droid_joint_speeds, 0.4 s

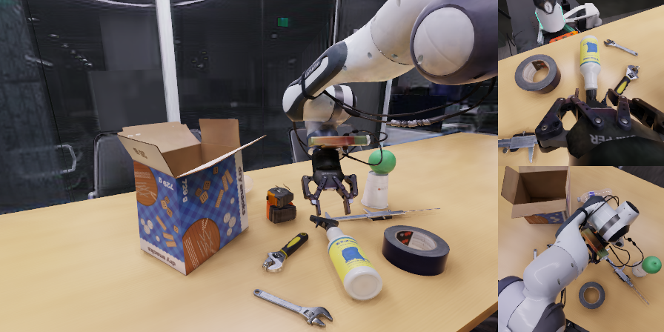R joints 14 39 -25 -83 22 80 8, 538 10 80, -59 24 -77, 39 92 -1, 70. Camera 65 438 400, 88 -37 -30, -39 -92 -2

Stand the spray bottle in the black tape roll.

[0.29, -0.41, -0.09, -0.73, -0.09, 0.67, 0.01, 0.21]
